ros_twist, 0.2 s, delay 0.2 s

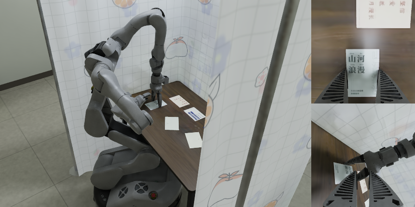R 205 179 135, 37 90 -24, 49 3 87, 35. L 255 286 14, -1 -1 -100, 61 -80 0, 86. Camera 433 -1490 1227, -9 82 -56, 99 10 0

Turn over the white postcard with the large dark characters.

right_twist: {linear: {x: 0.000, y: 0.000, z: 0.000}, angular: {x: 0.00, y: 0.00, z: 0.00}}
right_gripper: {position: 0.035}
left_twist: {linear: {x: -0.001, y: -0.001, z: 0.058}, angular: {x: 0.00, y: 0.00, z: 0.00}}
left_gripper: {position: 0.083}
